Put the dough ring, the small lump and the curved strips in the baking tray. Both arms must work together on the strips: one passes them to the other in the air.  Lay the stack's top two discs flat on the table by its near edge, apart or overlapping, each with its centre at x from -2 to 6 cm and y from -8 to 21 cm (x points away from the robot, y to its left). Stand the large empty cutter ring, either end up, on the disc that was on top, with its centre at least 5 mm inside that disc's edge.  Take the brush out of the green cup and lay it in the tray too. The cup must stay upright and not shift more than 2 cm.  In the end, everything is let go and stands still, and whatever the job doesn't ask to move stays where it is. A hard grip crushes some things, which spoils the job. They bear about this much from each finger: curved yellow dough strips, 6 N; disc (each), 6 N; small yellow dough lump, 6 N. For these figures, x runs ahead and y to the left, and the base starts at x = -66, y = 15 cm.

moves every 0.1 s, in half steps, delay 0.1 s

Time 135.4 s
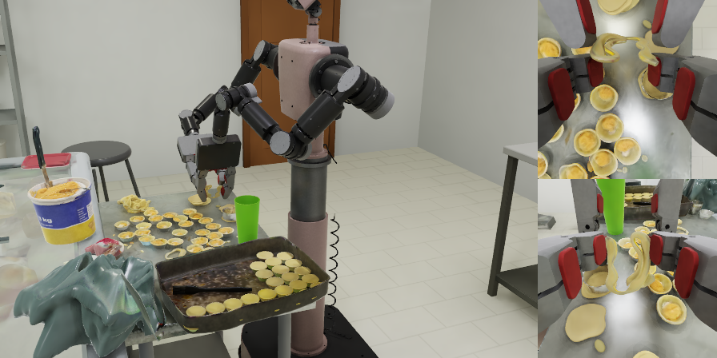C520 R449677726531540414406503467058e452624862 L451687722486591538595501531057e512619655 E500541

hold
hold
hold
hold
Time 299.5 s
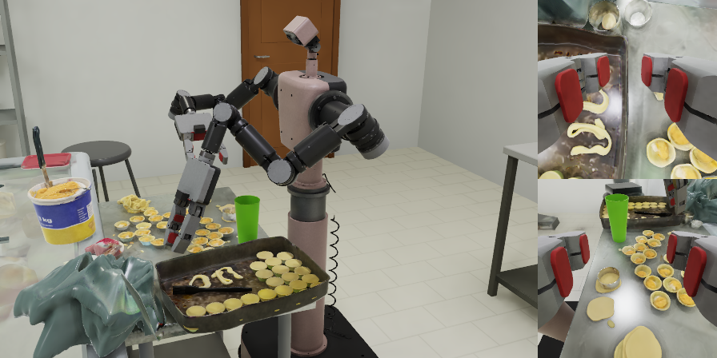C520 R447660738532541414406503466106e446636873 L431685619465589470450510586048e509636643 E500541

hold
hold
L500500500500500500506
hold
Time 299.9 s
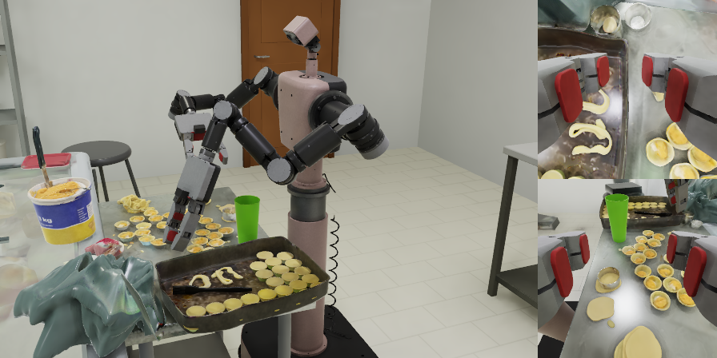C520 R447660738532541414406503466106e446636873 L431684619465588469450510586048e509635643 E500541

hold
L500500500500500500506
hold
hold
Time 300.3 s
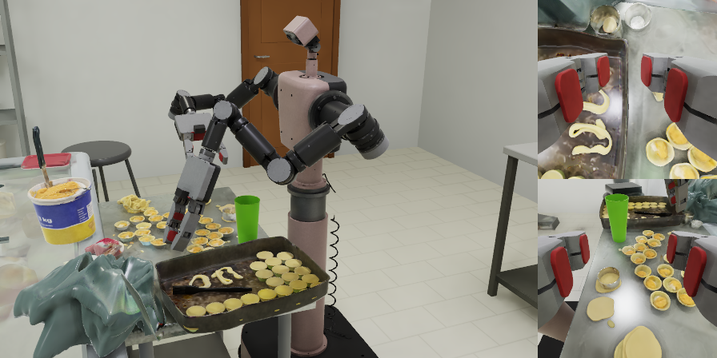C520 R447660738532541414406503466106e446636873 L431684619465588469450510586045e509635643 E500541

L500500500500500500505
L496500505500496500500e499498502
L490502518501490504500e497500508
L483506536499484510506e497506514
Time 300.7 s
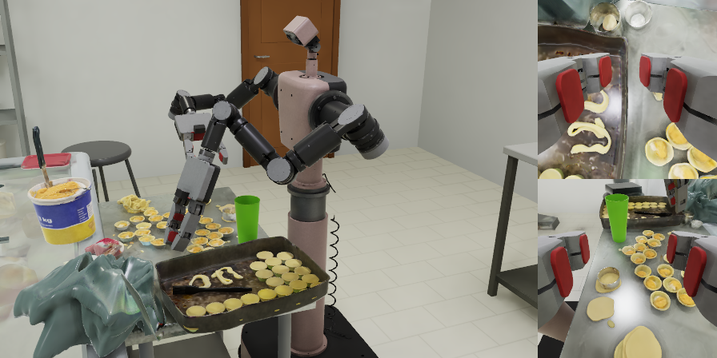C520 R447660738532541414406503466106e446636873 L431684620465589469448510585045e509635643 E500541

L476506549499480515500e496506518
L477508553499482515500e495506520
L483508549500486513505e496504518
L491506533499492508500e498502512
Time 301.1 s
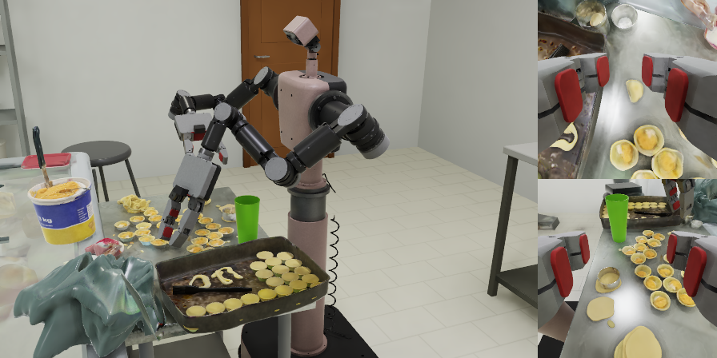C520 R447660738532541414406503466106e446636873 L426686630461585464437504577045e508636646 E500541

L496502511e498500506
hold
hold
hold
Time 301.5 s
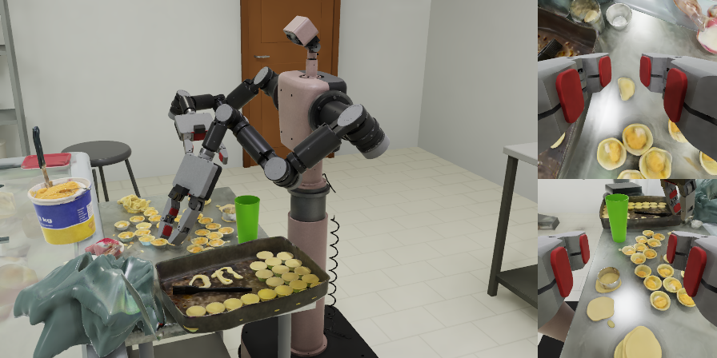C520 R447660738532541414406503466106e446636873 L425686633460584463435502576044e508637648 E500541

hold
hold
hold
hold
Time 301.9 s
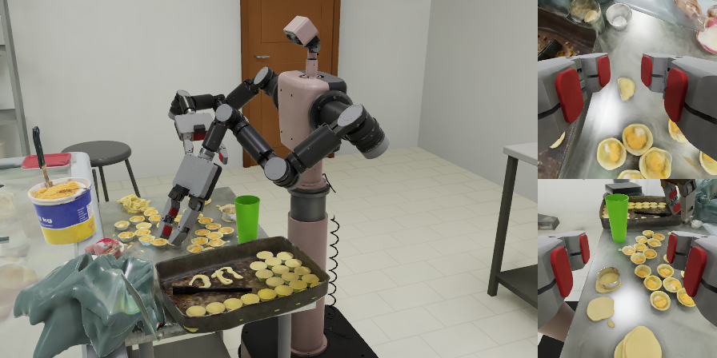C520 R447660738532541414406503466106e446636873 L425686633460584463435502576047e508637648 E500541

hold
hold
hold
hold
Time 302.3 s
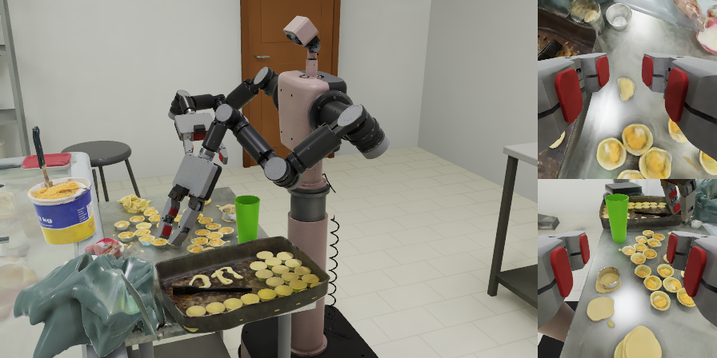C520 R447660738532541414406503466106e446636873 L425686633460584463435502576046e508637648 E500541

hold
hold
hold
hold
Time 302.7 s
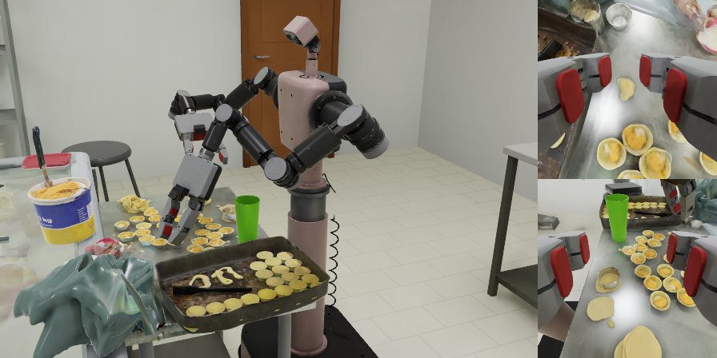C520 R447660738532541414406503466106e446636873 L425686633460584463435502576045e508637648 E500541

hold
hold
L499500502500500500505
hold
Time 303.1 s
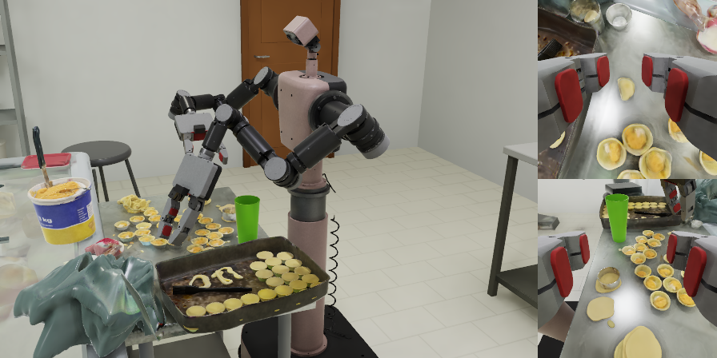C520 R447660738532541414406503466106e446636873 L425686633460584463435502576048e508637648 E500541

hold
hold
hold
hold
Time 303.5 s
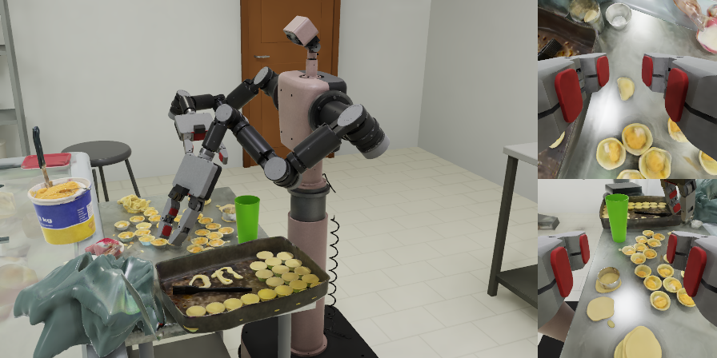C520 R447660738532541414406503466106e446636873 L425686633460584463435502576046e508637648 E500541

hold
hold
hold
L501500498500500500505
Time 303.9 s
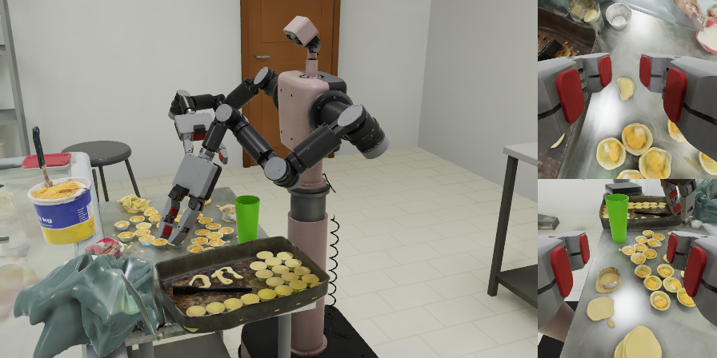C520 R447660738532541414406503466106e446636873 L425686633460584463435502576045e508637648 E500541

hold
hold
L500500500500500500505
L500498500
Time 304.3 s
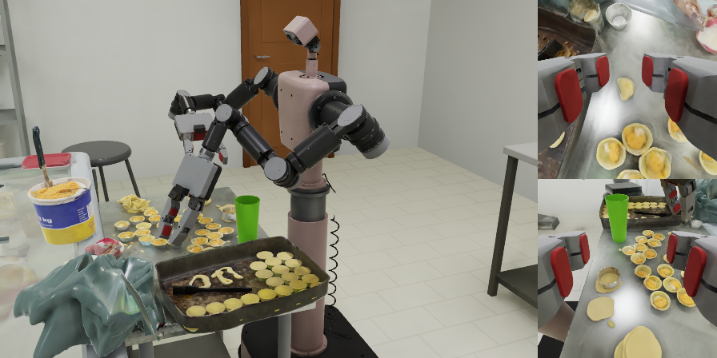C520 R447660738532541414406503466106e446636873 L425686633460584463435502576048e508637648 E500541

hold
L500500500500500500505
hold
hold
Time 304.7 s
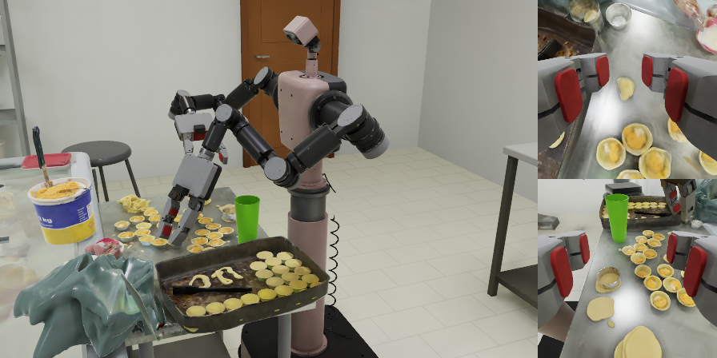C520 R447660738532541414406503466106e446636873 L425686633460584463435502576045e508637648 E500541

L500500500500500500505
hold
hold
L500500500500500500506
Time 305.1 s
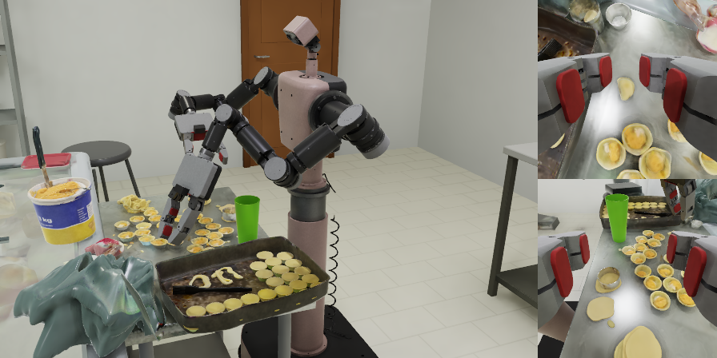C520 R447660738532541414406503466106e446636873 L425686633460584463435502576045e508637648 E500541

hold
hold
L502500501500500500505
hold
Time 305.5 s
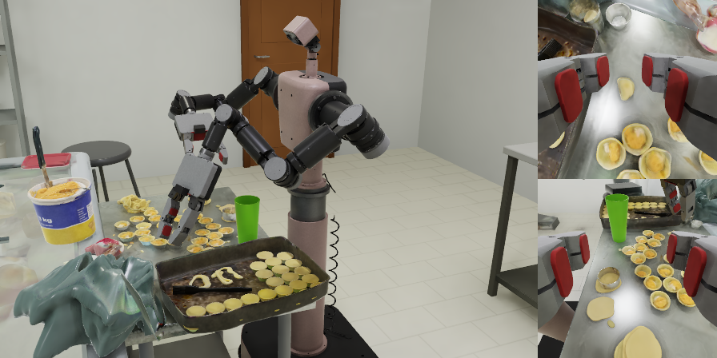C520 R447660738532541414406503466106e446636873 L425686633460584463435502576048e508637648 E500541

hold
L500500500500500500506
hold
hold
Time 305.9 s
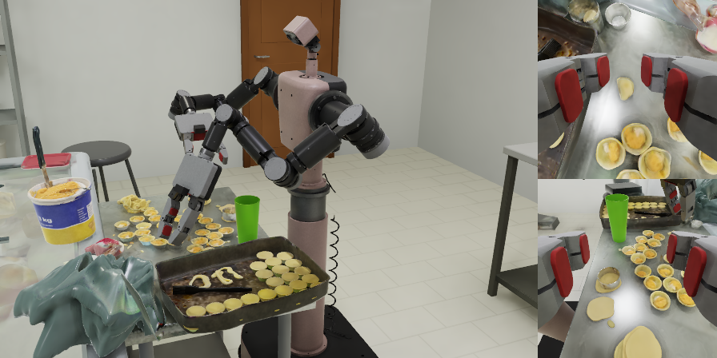C520 R447660738532541414406503466106e446636873 L425686633460584463435502576044e508637648 E500541

L500498500500500500506
hold
hold
L500500500500500500506
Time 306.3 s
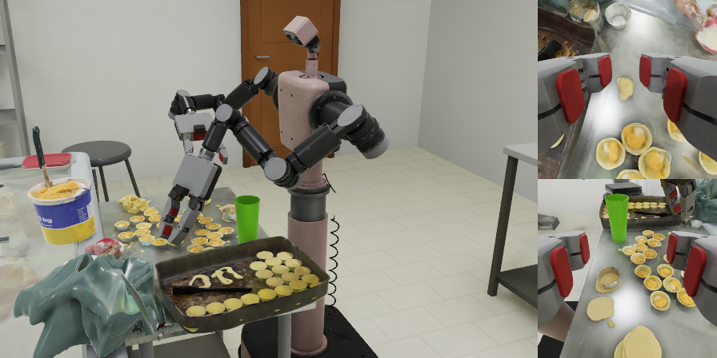C520 R447660738532541414406503466106e446636873 L425686633460584463435502576045e508637648 E500541

hold
hold
L500500500500500500506
hold
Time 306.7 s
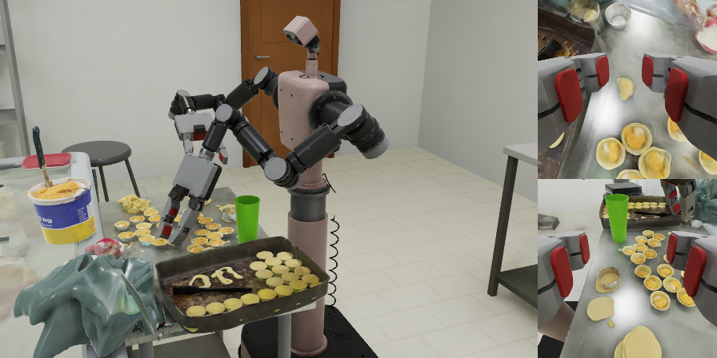C520 R447660738532541414406503466106e446636873 L425686633460584463435502576048e508638648 E500541

L496540499e510520497
L494614500500500500506e531560490
L503634503e537568490
L509574503e521536495
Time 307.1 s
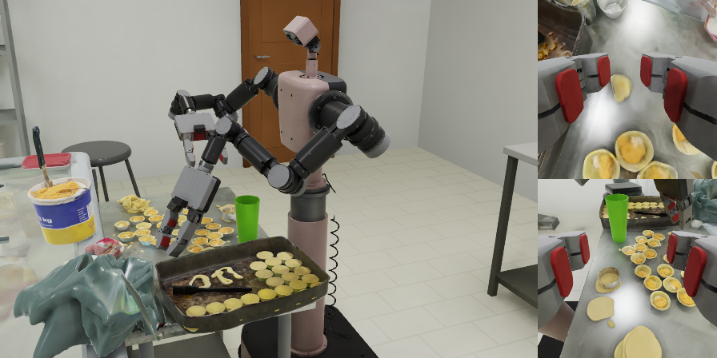C520 R447660739532541414406503466106e446636874 L424700634459584463435502576044e511643647 E500541

L504516501501500498506
hold
hold
hold
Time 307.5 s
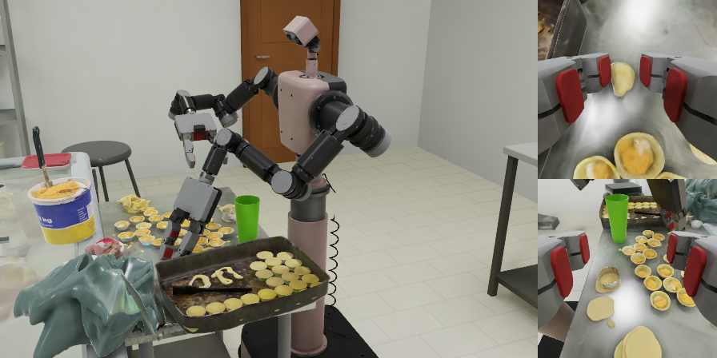C520 R447660738532541414406503466106e446636873 L425706634460584463435502576045e513647646 E500541

hold
hold
hold
hold
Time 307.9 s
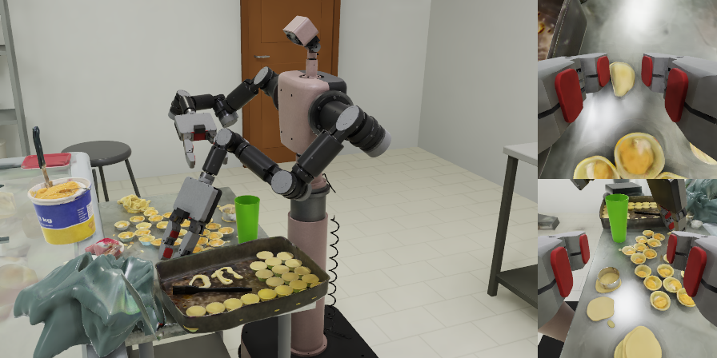C520 R447660738532541414406503466106e446636873 L425706634460584463435502576048e513647646 E500541

hold
hold
hold
hold
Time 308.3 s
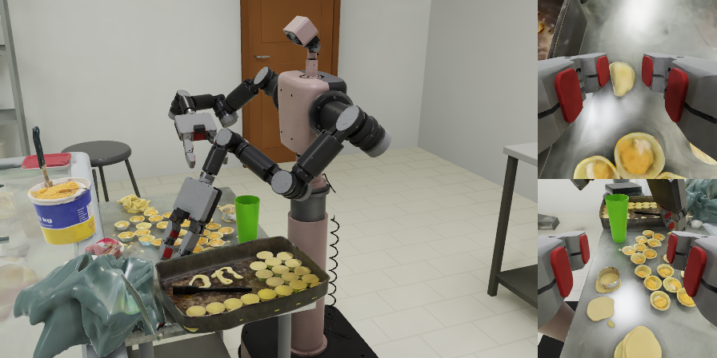C520 R447660738532541414406503466106e446636873 L425706634460584463435502576045e513647646 E500541

hold
hold
hold
L498500499500500500505
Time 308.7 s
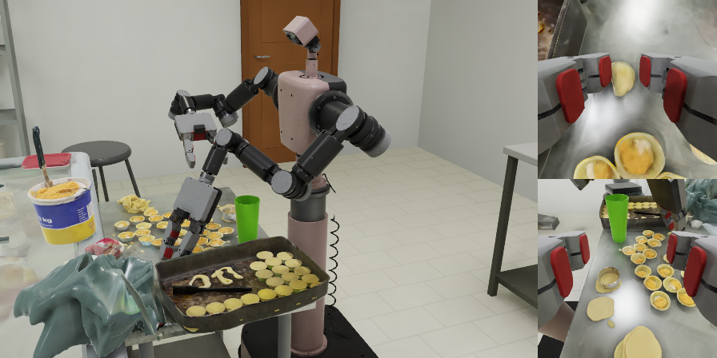C520 R447660738532541414406503466106e446636873 L425706634460584463435502576045e513647646 E500541

hold
hold
L500500500500500500505
hold
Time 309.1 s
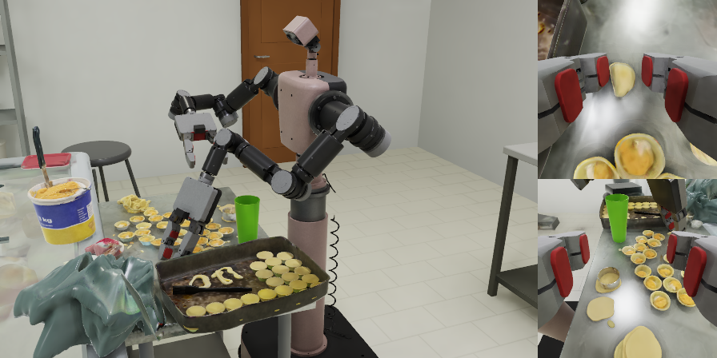C520 R447660738532541414406503466106e446636873 L425706634460584463435502576048e513647646 E500541

hold
L500500500500500500505
L503500499
L503502499
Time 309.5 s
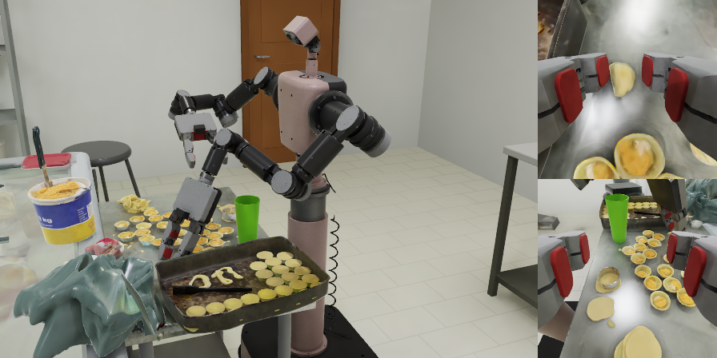C520 R447660738532541414406503466106e446636873 L424706634460584463435502576046e513647646 E500541

hold
L500502500
L500504500e507514511
Le508516513
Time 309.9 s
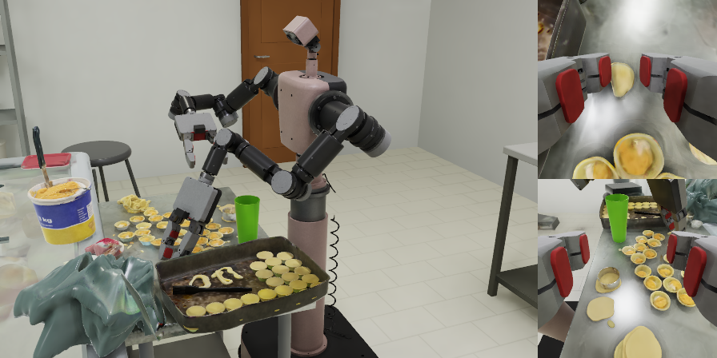C520 R447660738532541414406503466106e446636873 L424706634460584463435502576045e513647647 E500541

L504506501
hold
L501502498
L501504498
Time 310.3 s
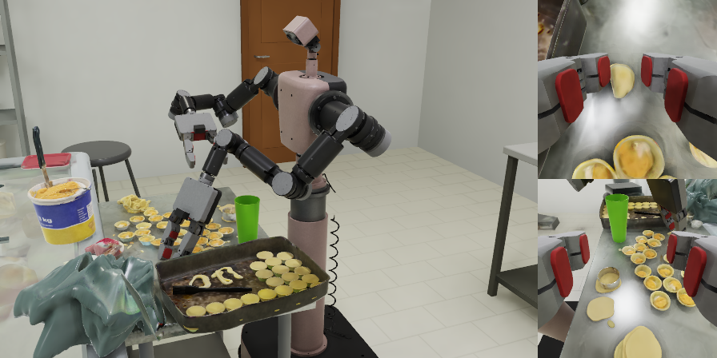C520 R447660738532541414406503466106e446636873 L424706634459584463434502575046e514648648 E500541

L500500500
L500500500
L503500499
L502498501
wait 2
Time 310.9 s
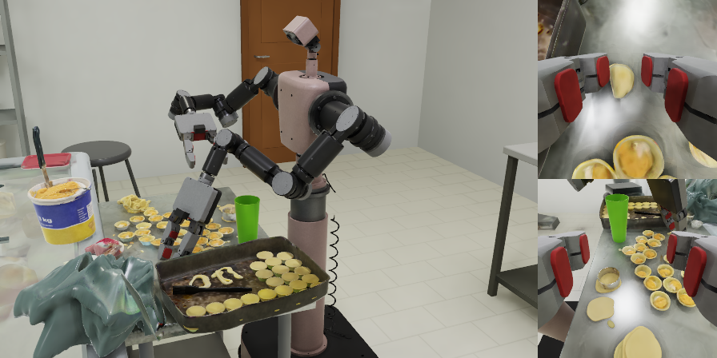C520 R447660738532541414406503466106e446636873 L424706634459584463434502576047e514648648 E500541

hold
hold
L502500501500500500491
L502500501500500500491
hold
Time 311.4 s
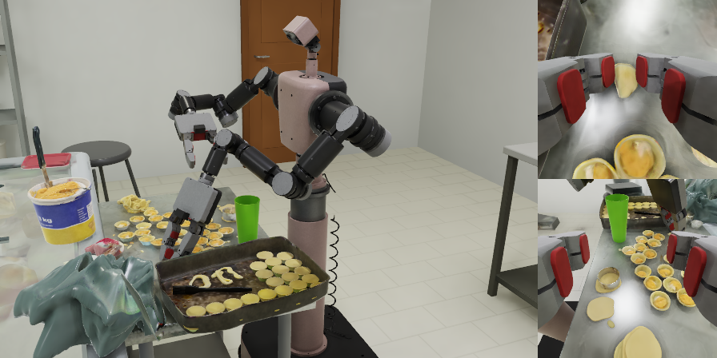C520 R447660738532541414406503466106e446636873 L424706634460584463434502575035e514648648 E500541

hold
hold
L500500500499500502505
hold
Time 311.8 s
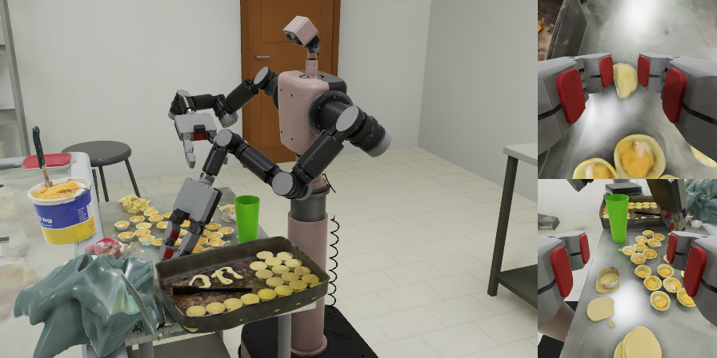C520 R447660738532541414406503466106e446636873 L424706634460584463434502576036e514649648 E500541

hold
hold
L498504499500500500492
L498504499500500500492
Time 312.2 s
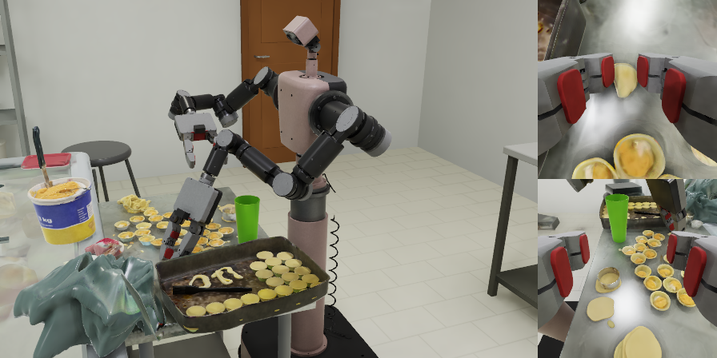C520 R447660738532541414406503466106e446636873 L424706634459583463435502576030e514649648 E500541

L499504497
L499504497500500500493
L501512496501500498492
L503508497
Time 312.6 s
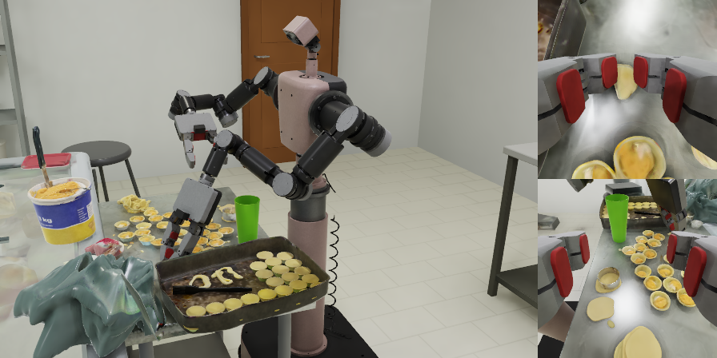C520 R447660738532541414406503466106e446636873 L424707634460584463435502576019e514649648 E500541

Le504508508
Le503508510
L504512495e506510506
L506514494
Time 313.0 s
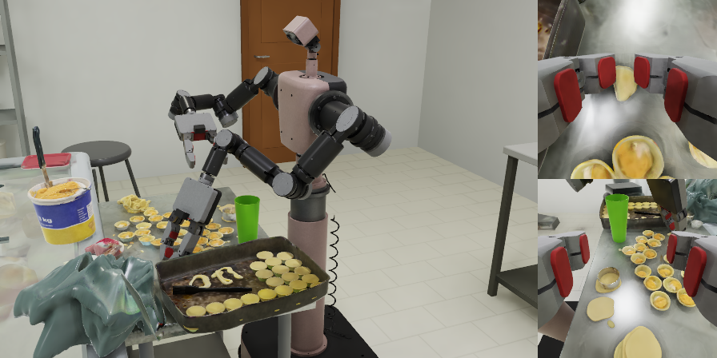C520 R447660738532541414406503466106e446636873 L424706634459584463434501575020e514649649 E500541

L500500500
L500500500500500500500
L499494504
L497496501
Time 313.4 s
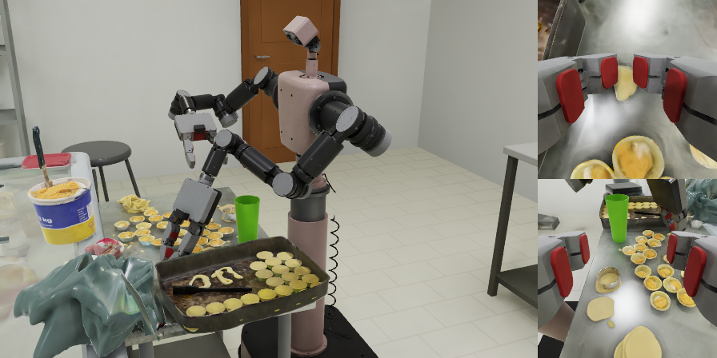C520 R447660738532541414406503466106e446636873 L424706634459584463434501575020e514649650 E500541

hold
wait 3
L500484500
L499468502
L497440501
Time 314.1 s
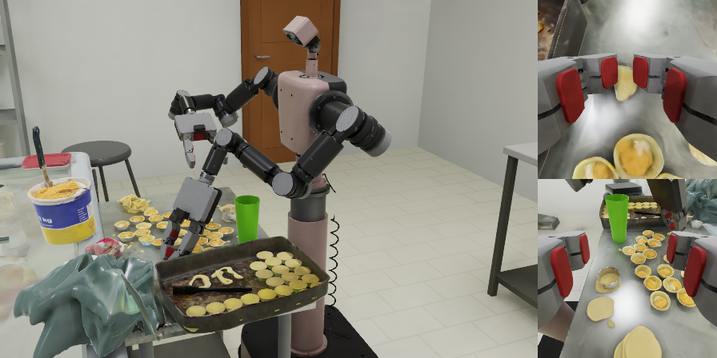C520 R447660738532541414406503466106e446636873 L424704634460584463434501575020e513648650 E500541

L500420500
L497412501
L497412501498500499500
L496432501
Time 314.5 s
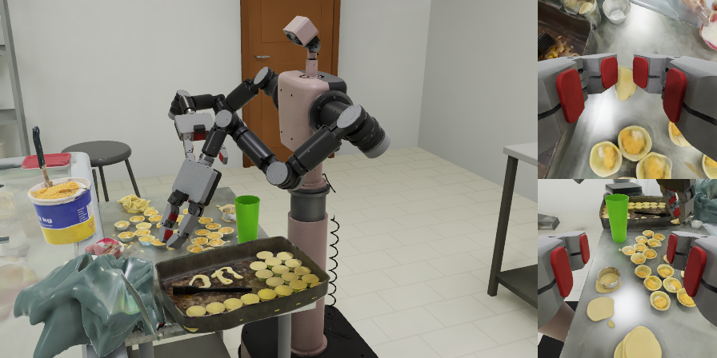C520 R447660738532541414406503466106e446636873 L424688634460584463434501575020e509640651 E500541

L496452501
L500478500
L500492500
hold
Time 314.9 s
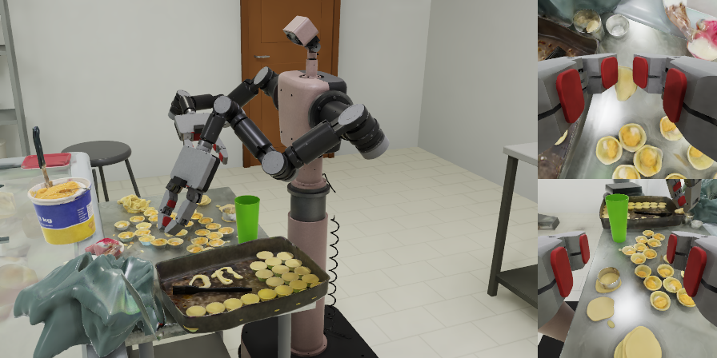C520 R447660738532541414406503466106e446636873 L424680634460583462434502575020e506633652 E500541

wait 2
L502500488
L506500477
L506500483
L503500484500502500500
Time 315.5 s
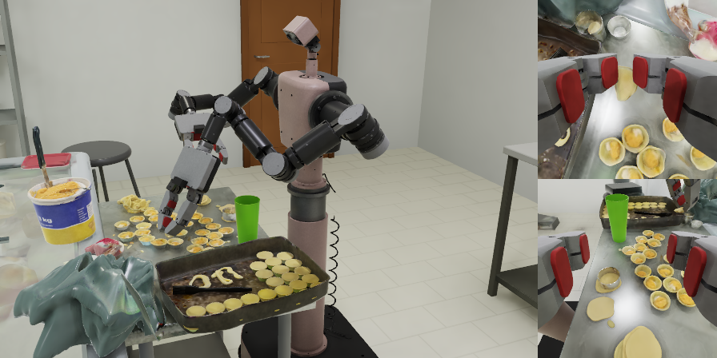C520 R447660738532541414406503466106e446636873 L424680632459584463434502575020e506634650 E500541

L506500477
L508500471
L507500475
L507500475
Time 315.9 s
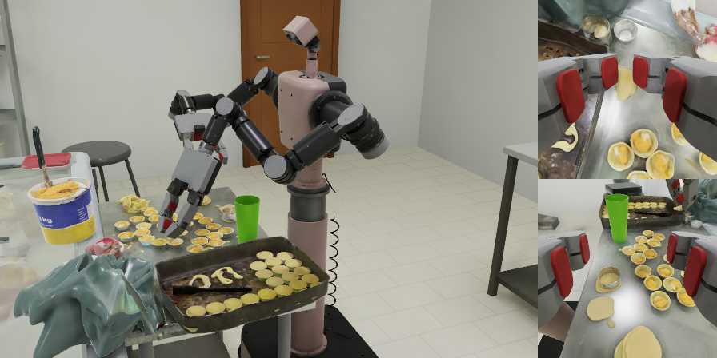C520 R447660738532541414406503466106e446636873 L425679627459583463435502576020e507635647 E500541

L509500474
L510500472
L508500471500502500500
L504502482
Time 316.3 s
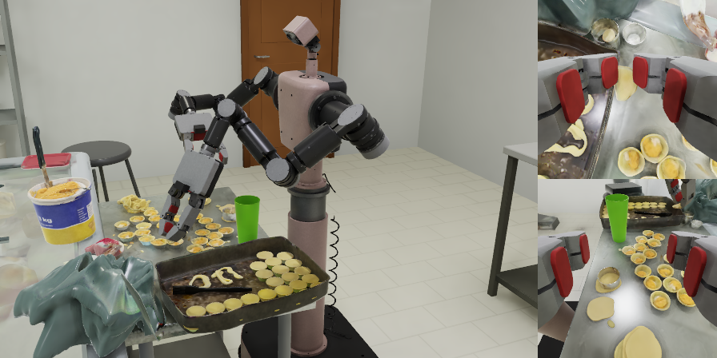C520 R447660738532541414406503466106e446636874 L427679622459583463435502576020e509636643 E500541

L504500482
L506500477
L507500473
L510500472
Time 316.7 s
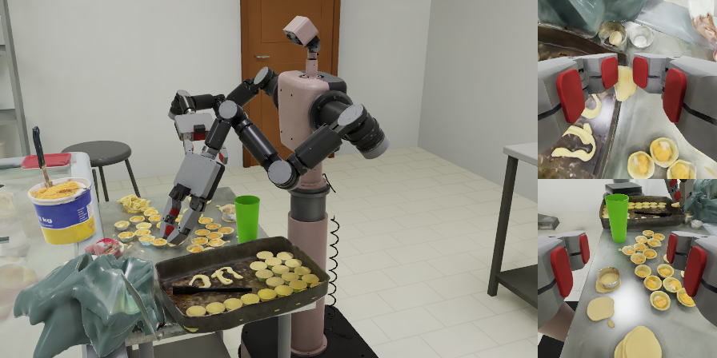C520 R447660739532541414406503466106e446636874 L428680617459584463436502577020e510637640 E500541

L507500481
L504500482
L506500477500502500500
L508500471
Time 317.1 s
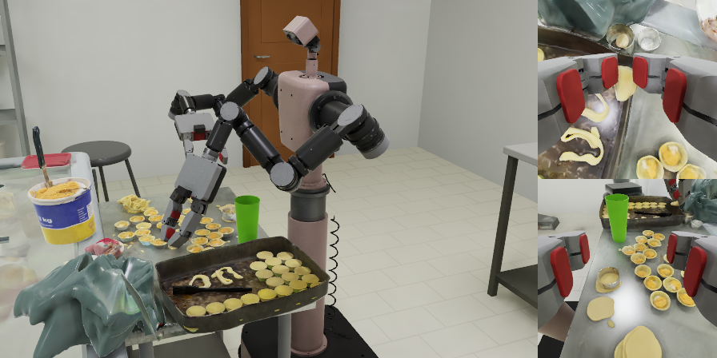C520 R447660739532541414406503466106e446636874 L430680613459584464436502577020e511638637 E500541

L508500471
L506500483
L506500483
L506500477
